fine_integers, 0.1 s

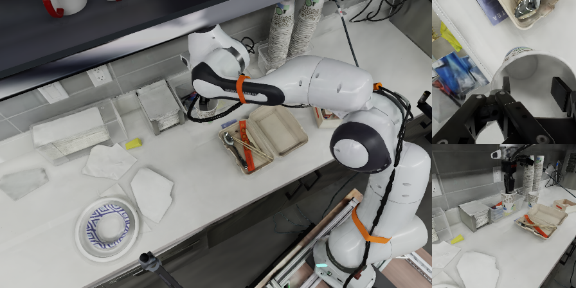R 665 37 217, -2 2 -100, -69 73 3, 51. Camera 173 421 1119, 34 -30 -89, -65 -76 1
66522,3672,21743,11587,-29041,-429,5136

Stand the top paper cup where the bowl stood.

67836,6643,20479,12150,-28954,-55,5125
